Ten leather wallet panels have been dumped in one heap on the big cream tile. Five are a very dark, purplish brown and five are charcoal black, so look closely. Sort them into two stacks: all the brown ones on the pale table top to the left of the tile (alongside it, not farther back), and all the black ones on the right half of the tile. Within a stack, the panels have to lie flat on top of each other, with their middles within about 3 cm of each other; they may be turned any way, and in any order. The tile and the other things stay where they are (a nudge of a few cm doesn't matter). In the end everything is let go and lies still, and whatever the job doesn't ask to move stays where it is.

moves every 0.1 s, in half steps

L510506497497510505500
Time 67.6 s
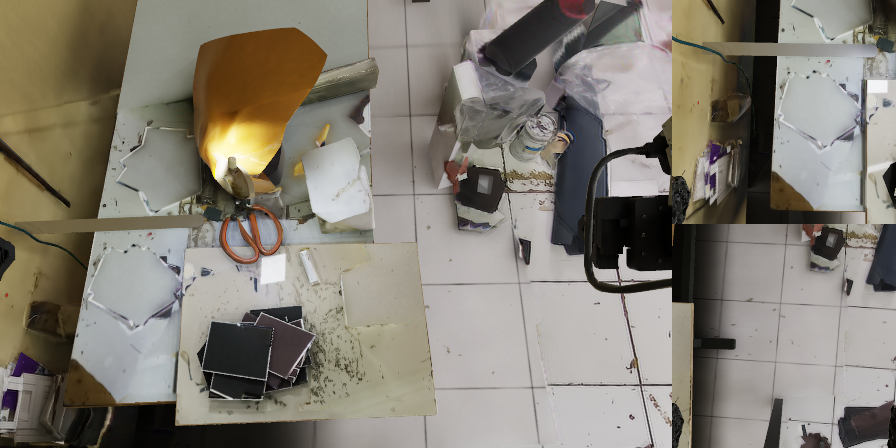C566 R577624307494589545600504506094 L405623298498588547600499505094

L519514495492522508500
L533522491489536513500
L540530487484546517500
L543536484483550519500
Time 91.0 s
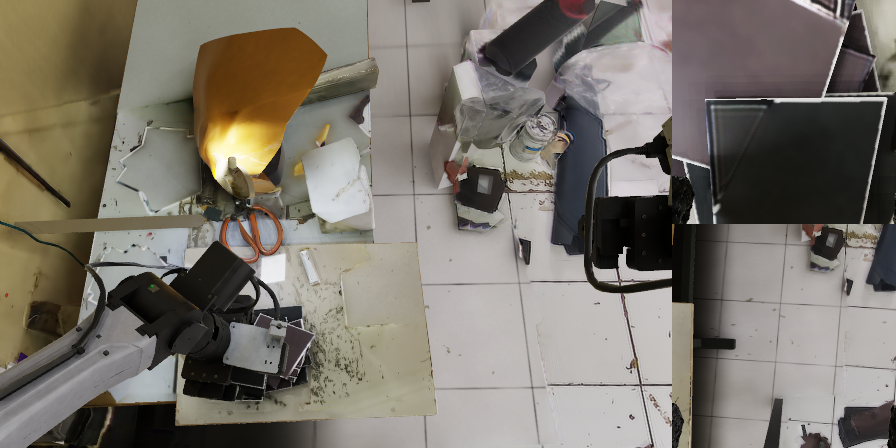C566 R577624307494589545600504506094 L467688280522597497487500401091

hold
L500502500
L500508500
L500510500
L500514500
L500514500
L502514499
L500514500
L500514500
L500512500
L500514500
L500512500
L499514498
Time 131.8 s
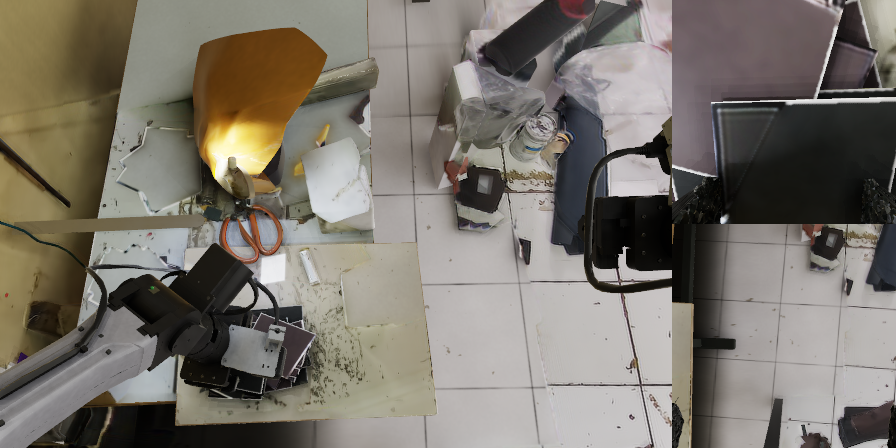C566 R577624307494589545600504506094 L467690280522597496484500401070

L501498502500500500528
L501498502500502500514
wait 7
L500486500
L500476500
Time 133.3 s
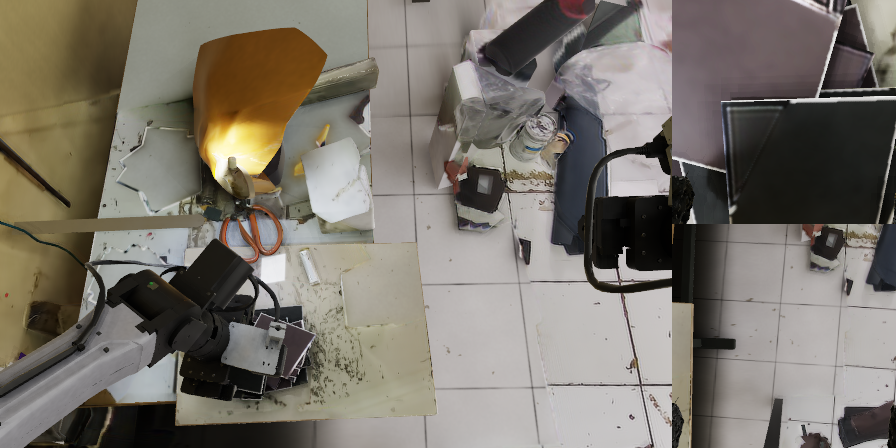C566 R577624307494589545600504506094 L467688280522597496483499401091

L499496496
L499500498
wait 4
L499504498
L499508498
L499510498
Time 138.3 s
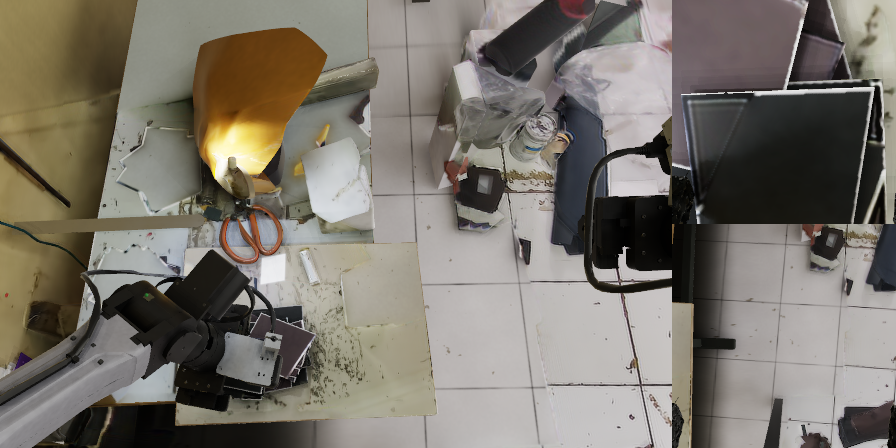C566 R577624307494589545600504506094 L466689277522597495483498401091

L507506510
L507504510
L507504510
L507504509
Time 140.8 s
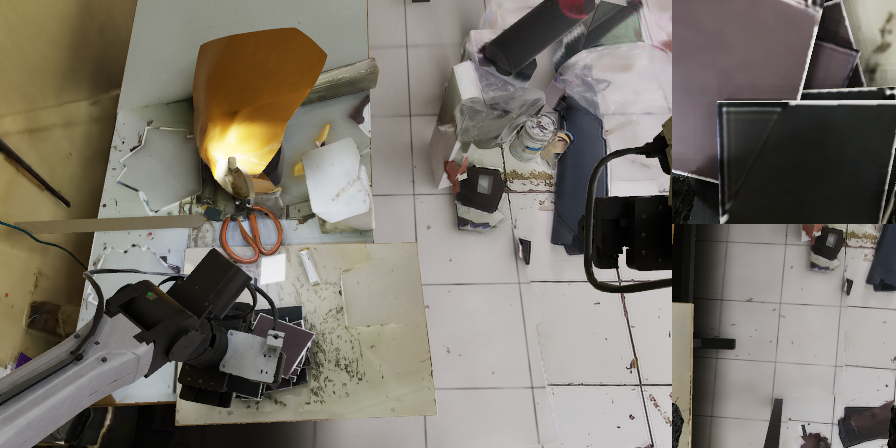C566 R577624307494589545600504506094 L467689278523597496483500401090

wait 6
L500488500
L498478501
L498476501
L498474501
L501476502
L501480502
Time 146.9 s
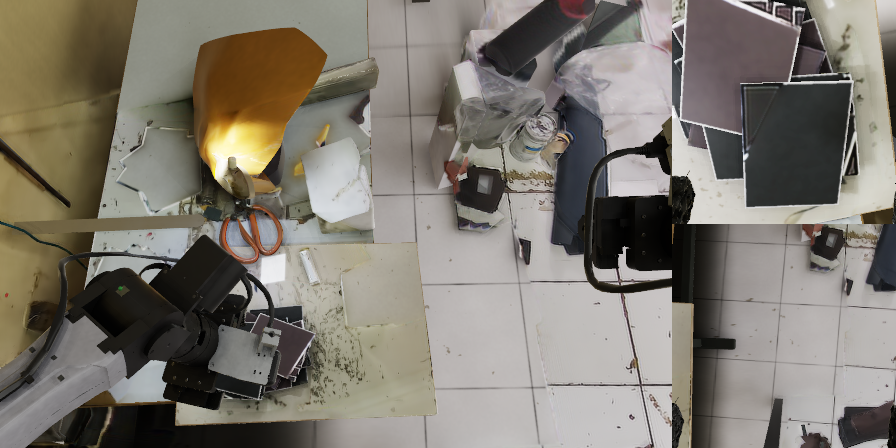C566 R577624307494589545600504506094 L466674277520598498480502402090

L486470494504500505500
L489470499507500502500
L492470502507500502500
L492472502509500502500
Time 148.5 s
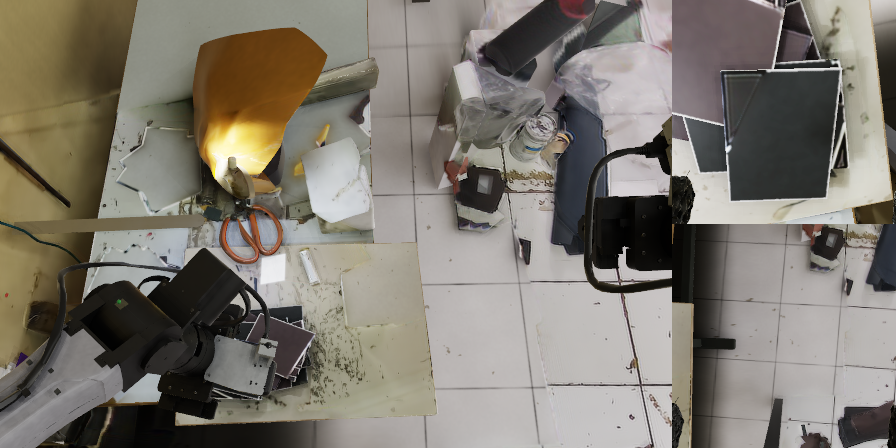C566 R577624307494589545600504506094 L464677275517599499480503402090

L511560511505500496500
L512552513505500496500
L510552512
L505554505
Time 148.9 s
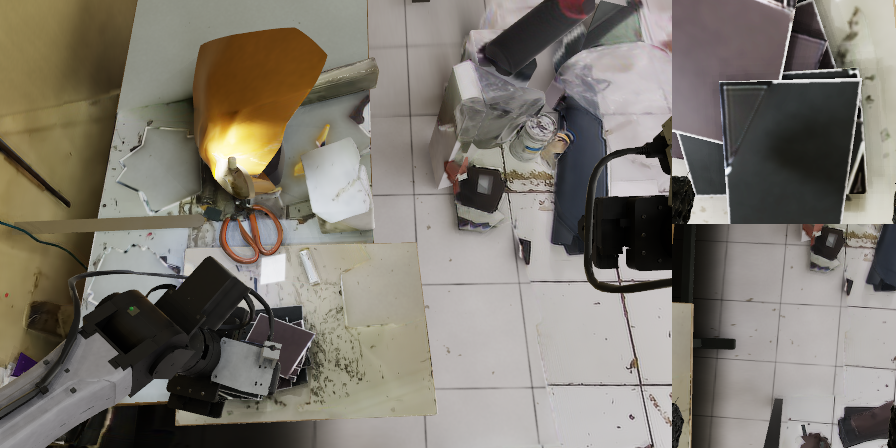C566 R577624307494589545600504506094 L465682276518598502480505402090

L503550503
L503546503
L501544504
L501542502
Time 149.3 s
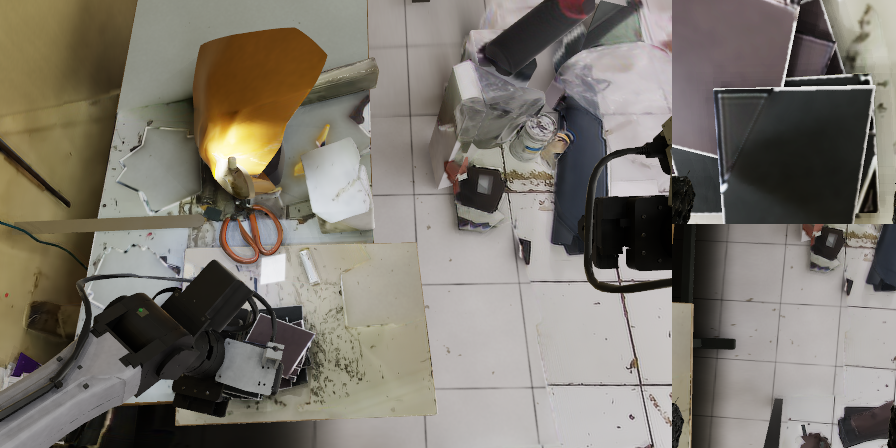C566 R577624307494589545600504506094 L466685277519598502480506402090

L500540500
L498538501
L498536499
L497532497
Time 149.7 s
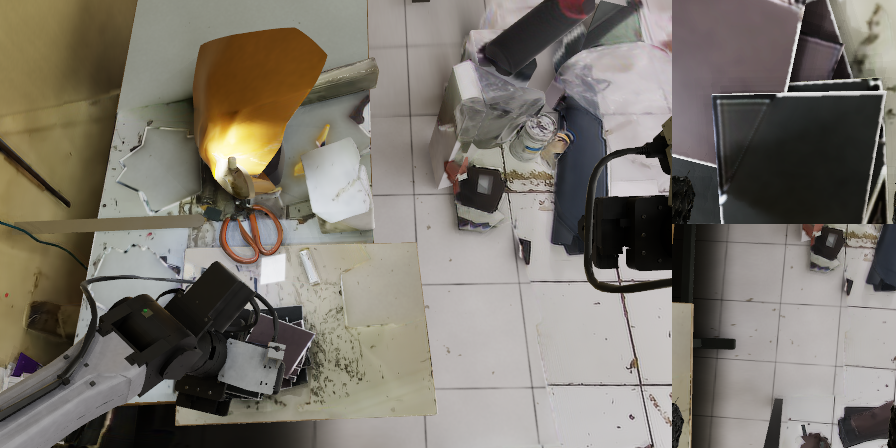C566 R577624307494589545600504506094 L466687277519598503480506402090

L495530497
L495528497
L495528495
L495528495
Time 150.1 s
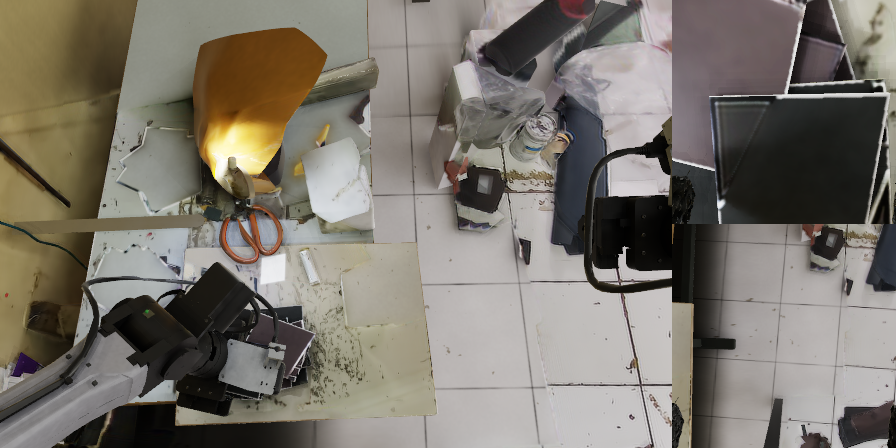C566 R577624307494589545600504506094 L466688277519598502480506402090

L495522495
L500512500
L501504504
L501502502
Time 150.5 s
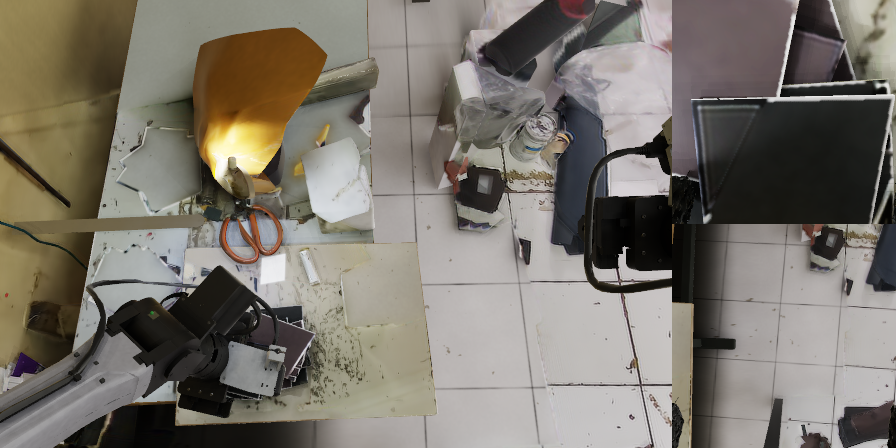C566 R577624307494589545600504506094 L466690277518598502480506402090

hold
hold
hold
hold
L499500498500500500473
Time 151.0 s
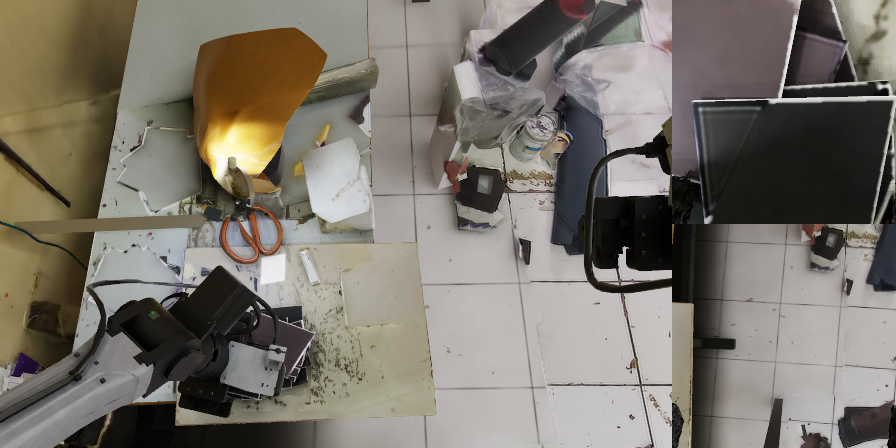C566 R577624307494589545600504506094 L466691277518598502480506402084

L499500498500500500473
L499500498500500500486
L499500498500500500489
L499500498500500500489
L499500498500500500489
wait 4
L502482499
L504464501
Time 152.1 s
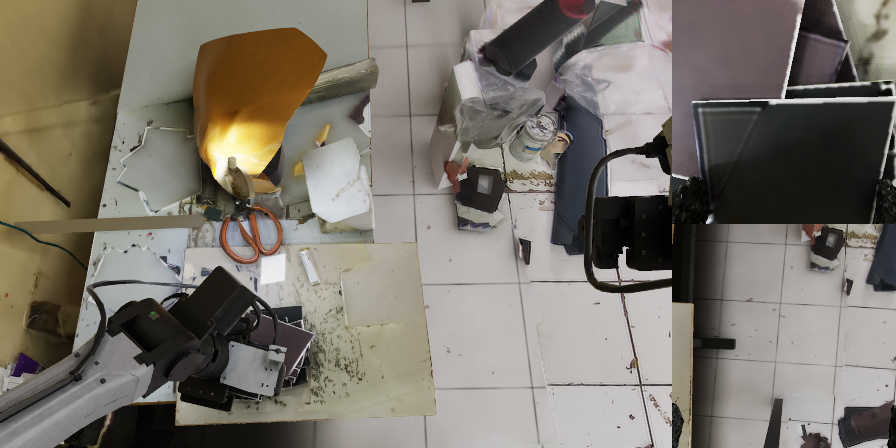C566 R577624307494589545600504506094 L466691277518598502480506402075

L536444509
L567424517
L590428525
L588452523496496501490
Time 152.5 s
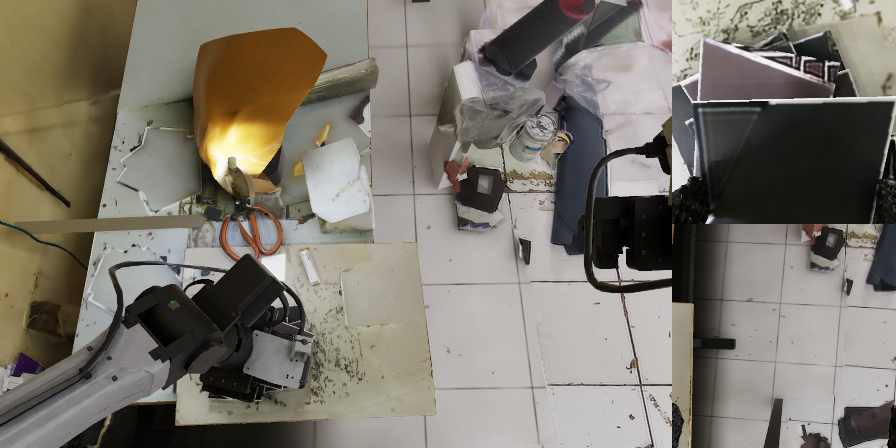C566 R577624307494589545600504506094 L477682280521598504478509403075

L573474517491494507490
L573482517491494507490
L580482519495494505490
L581484521497494503490
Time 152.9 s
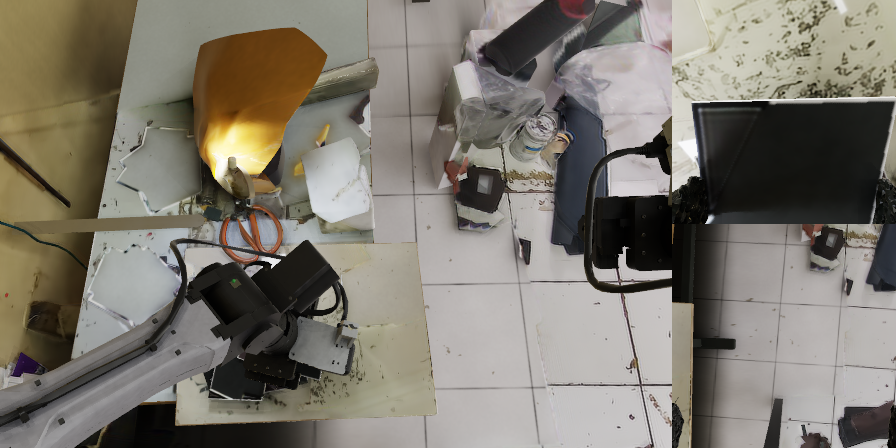C566 R577624307494589545600504506094 L490681283519598501478506403075

L583490520497494503490
L581496523497494503490
L581500523497496503490
L579508521497496505490
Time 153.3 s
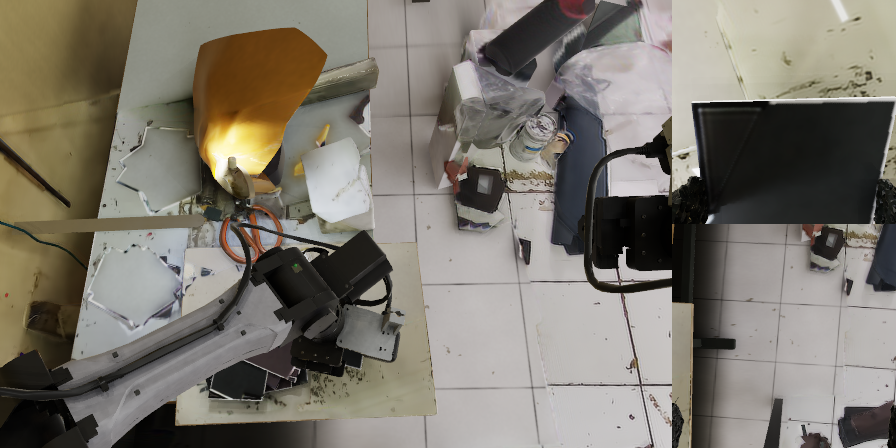C566 R577624307494589545600504506094 L504682287519598501478505403075

L572512519497496505490
L553512512497496505490
L540516508497496503490
L531516508
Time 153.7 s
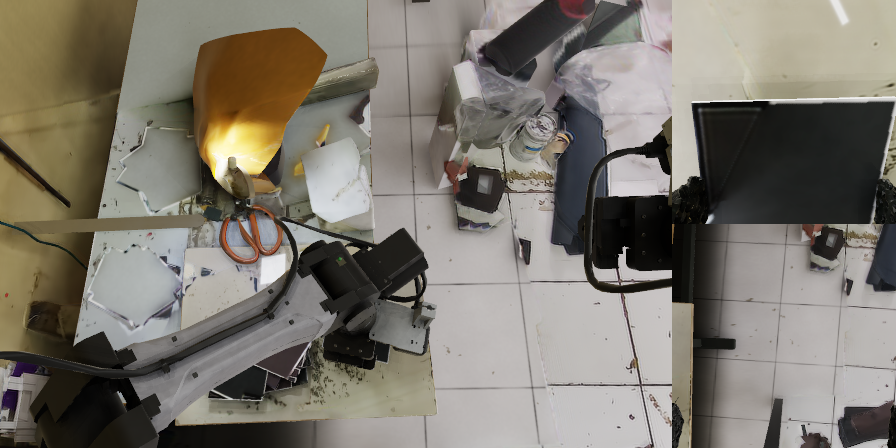C566 R577624307494589545600504506094 L513686289518598500479504402075

L529514508
L527516507
L522514504
L520512505
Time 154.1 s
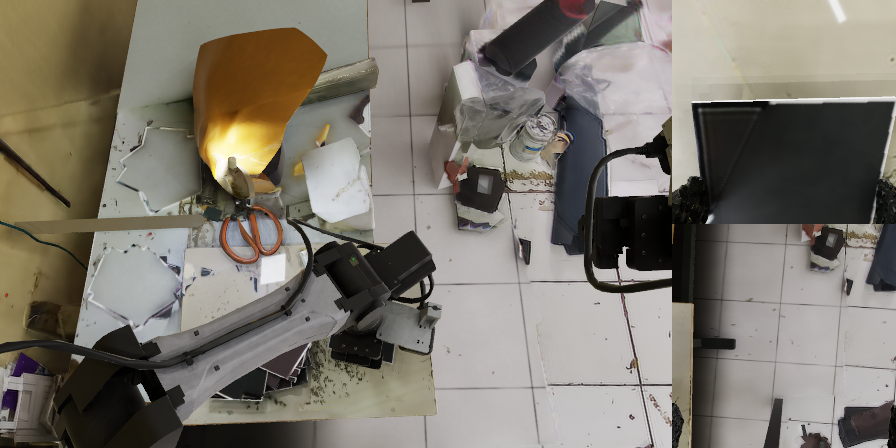C566 R577624307494589545600504506094 L514689289516599499479502402075

L521504507
L521506509
L521508509
L519508509
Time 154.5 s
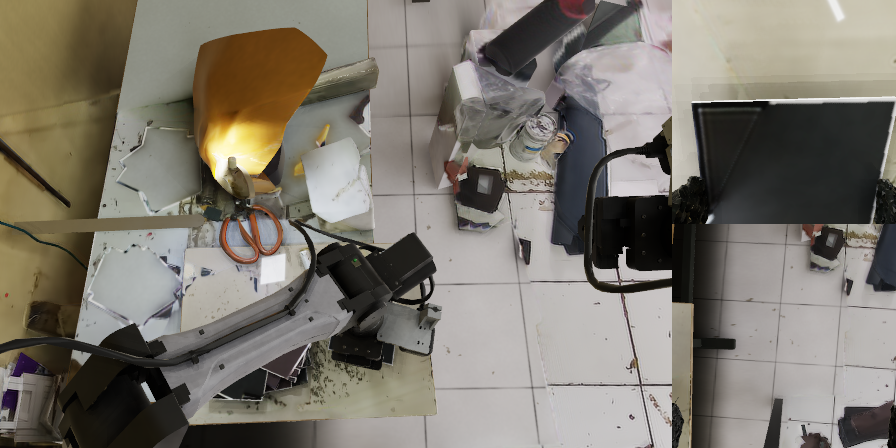C566 R577624307494589545600504506094 L515691289516599498479502402075

L519510509
L517512508
L516512506
L514510504
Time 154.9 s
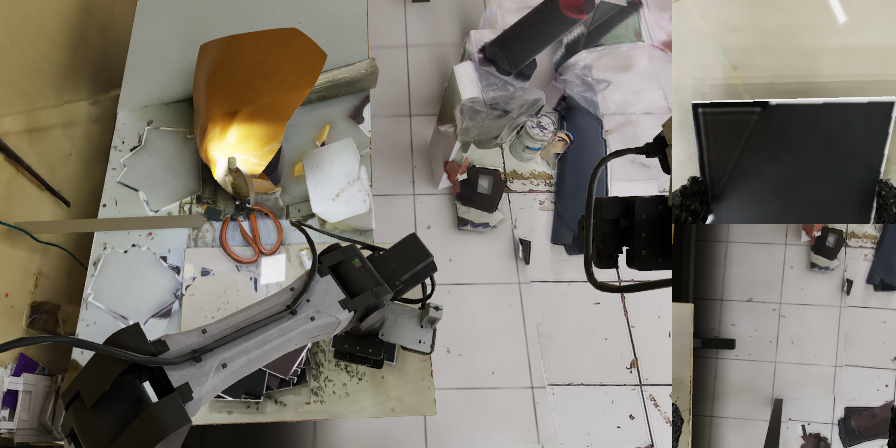C566 R577624307494589545600504506094 L515691290517599499479503402075

L511510503
L511510503
L509510502
L509510502
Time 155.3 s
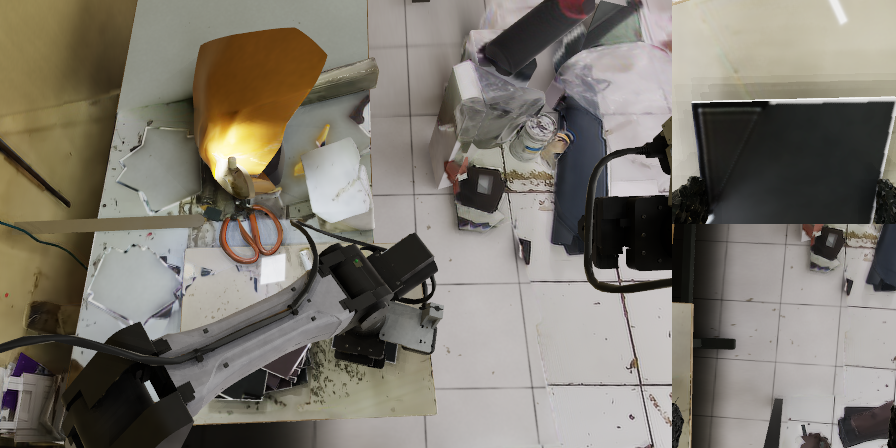C566 R577624307494589545600504506094 L516692290517599499479502402075

L509506502
L509500504
L507496504
L508492506
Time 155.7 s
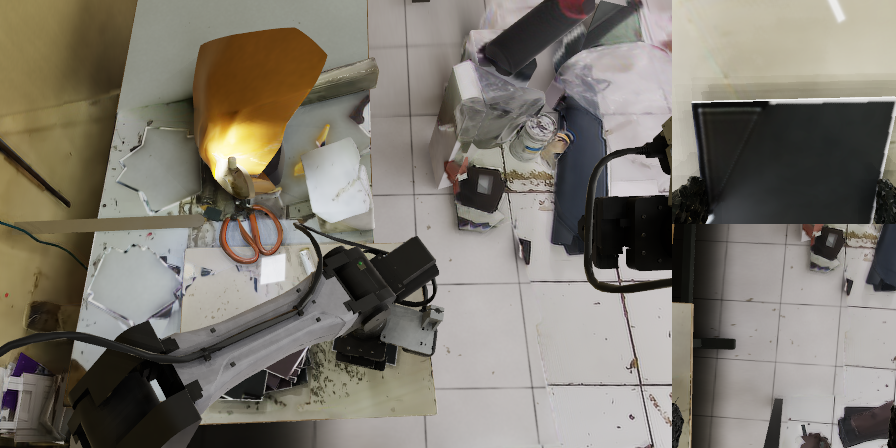C566 R577624307494589545600504506094 L516694289516599498480502402075

L508490506
L505492505
L503496503
hold
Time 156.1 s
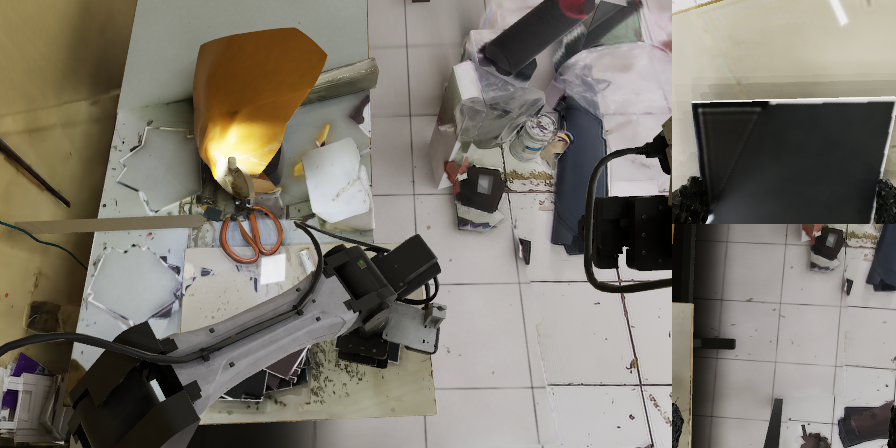C566 R577624307494589545600504506094 L517693290517598499480503402075

hold
L500498500501500502514
L500500500501500502512
L498500501501500502508
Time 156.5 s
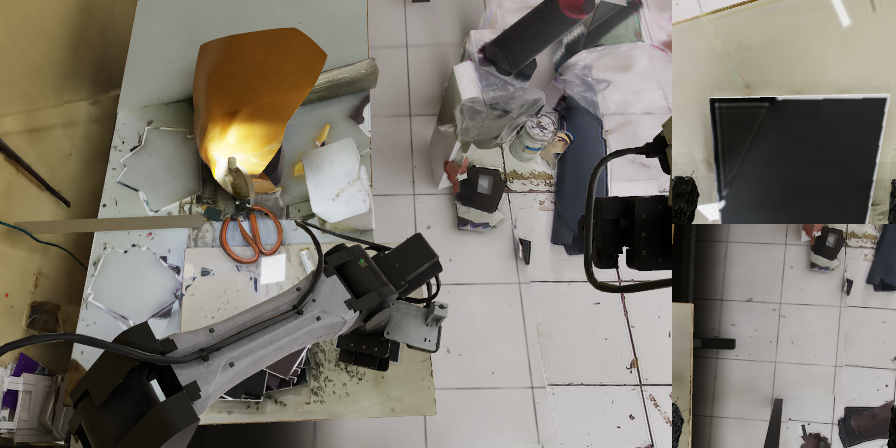C566 R577624307494589545600504506094 L517692291518598500480504402086

L497504497
L497504497
L497504497
L495486497
L493470498
L469446492498506501508
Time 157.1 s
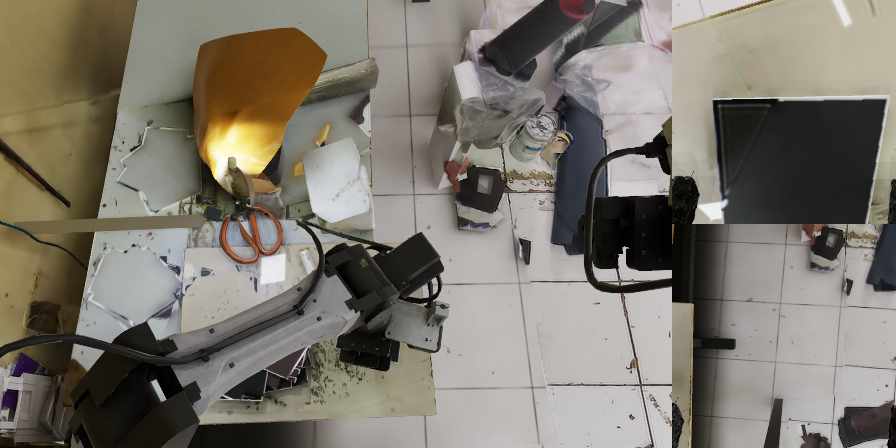C566 R577624307494589545600504506094 L518691291518598500480504402088

L442428487496512501508
L416422482496516501505
L400414478499518498500
L399422481499518496500
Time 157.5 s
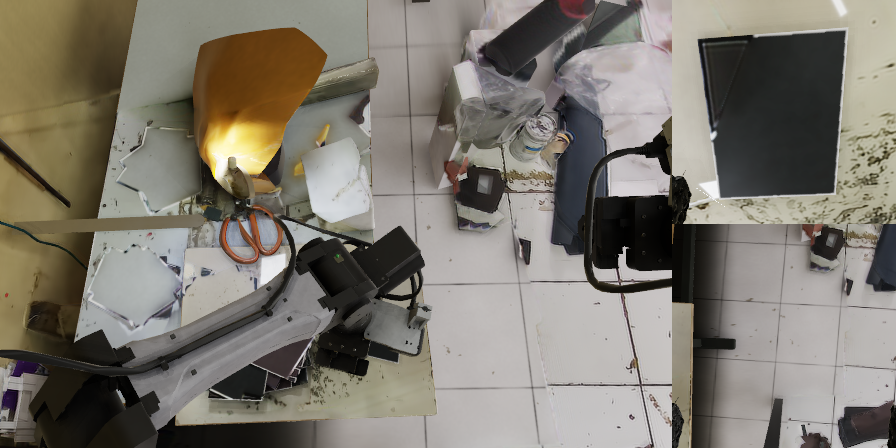C566 R577624307494589545600504506094 L508684289516599500475504403094

L400436478497518497500
L403448473495518497500
L405454471494518500500
L415454470495516497500
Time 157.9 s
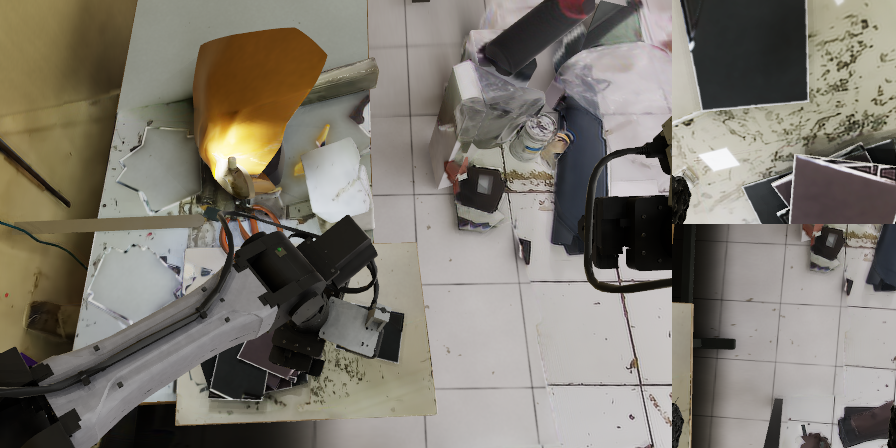C566 R577624307494589545600504506094 L495678288515599500470504405094

L427456471495514495500
L437464470495512495500
L446470471493510496500
L451474472493508498500
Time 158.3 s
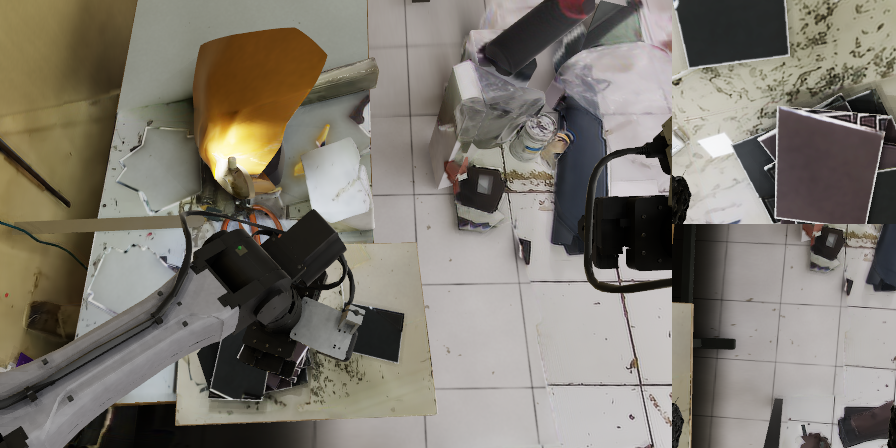C566 R577624307494589545600504506094 L488675288516599499468504405094

L461476473493508498500
L463476473495508495500
L466476474495506495500
L464474475495506495500
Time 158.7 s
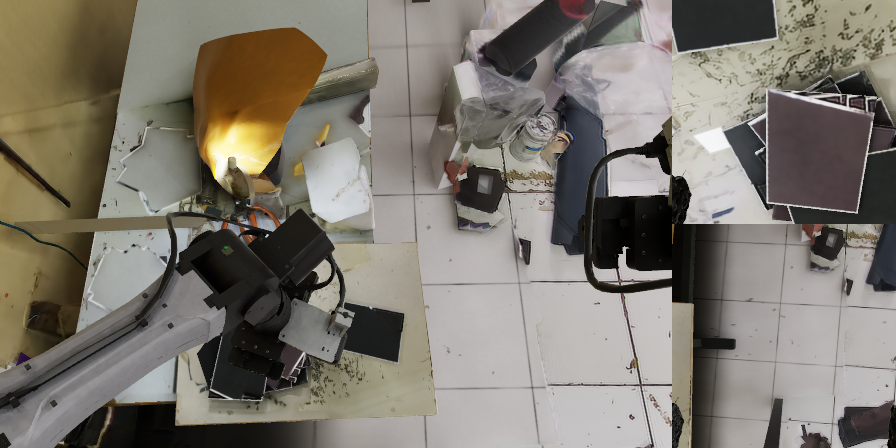C566 R577624307494589545600504506094 L485674287515599499467504406094

L464474477495504495500
L464476475495506495500
L468478474493506496500
L474480474493506496500
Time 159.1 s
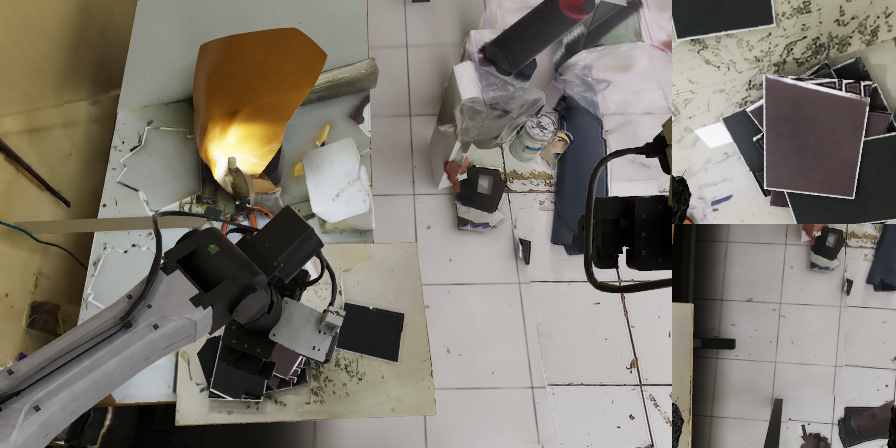C566 R577624307494589545600504506094 L483673287516599499466504406094

L478482475495504495500
L480482474495504495500
L481482476495504495500
L486484481495504497500
